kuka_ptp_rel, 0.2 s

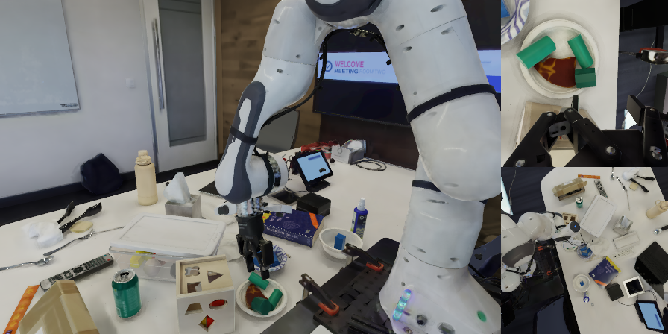R joints 18 27 -2 -144 20 152 -84, 344 114 131, -32 5 -95, -94 15 32, 67. Camera -98 565 661, 69 -64 -34, -67 -74 2

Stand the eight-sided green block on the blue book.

PTP_REL {A1 0.17, A2 1.93, A3 0.07, A4 0.91, A5 -1.08, A6 0.45, A7 -0.47}
GRIP(66.4)
